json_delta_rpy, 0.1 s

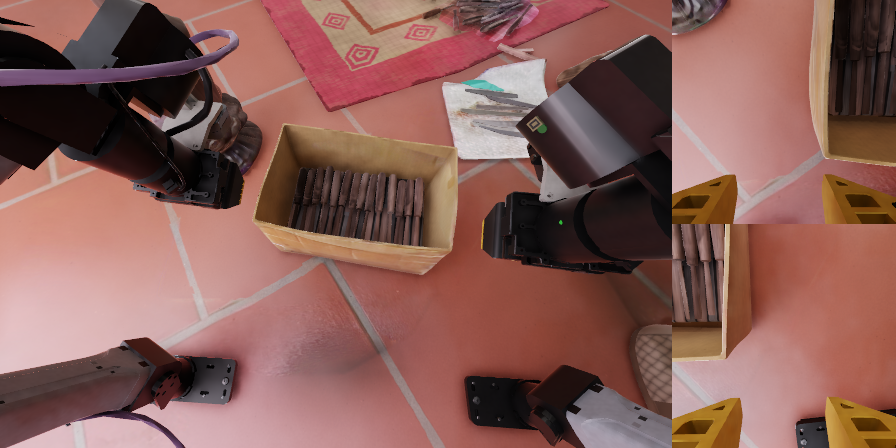R 194 -198 241, 29 -4 -96, -11 -99 1, 38. L 256 201 233, 30 -1 -95, -10 -100 -3, 42. Camera 57 1 559, 42 6 -90, 6 -100 -4

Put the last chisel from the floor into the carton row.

{"right": {"grip": 0.42}, "left": {"position": {"x": -0.5, "y": 1.8, "z": 0.4}, "grip": 0.46}}
